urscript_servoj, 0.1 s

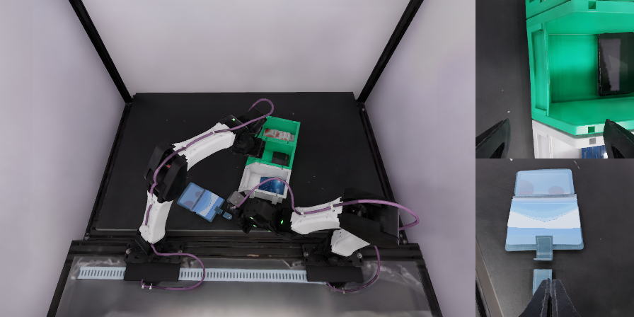R joints 73 86 26 23 10 8, 136 35 72, 40 70 -59, 87 -50 -1, 0. L joints -43 120 102 -50 -1 -28, 357 -31 116, 27 -23 -93, -29 -95 15, 66. Camera -182 -3 965, 51 3 -86, 2 -100 -2
servoj([1.2763, 1.4929, 0.4480, 0.3990, 0.1738, 0.1454]) # right
rq_move(255) # right
servoj([-0.7531, 2.0962, 1.7731, -0.8813, -0.0192, -0.4867]) # left
rq_move(61) # left

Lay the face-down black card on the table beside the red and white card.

servoj([1.2768, 1.5081, 0.4489, 0.4288, 0.1794, 0.1351]) # right
servoj([-0.8040, 2.2514, 2.0273, -0.9939, -0.0588, -0.5562]) # left
rq_move(62) # left
